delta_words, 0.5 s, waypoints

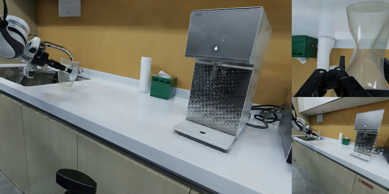R -390 151 930, 72 41 57, -63 2 78, 54. Camera 268, 3 27 96, 100 -9 0

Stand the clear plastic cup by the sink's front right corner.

R left 116 down 6 away 13 tipaway 2 ccw 10 tipright 1 open 1
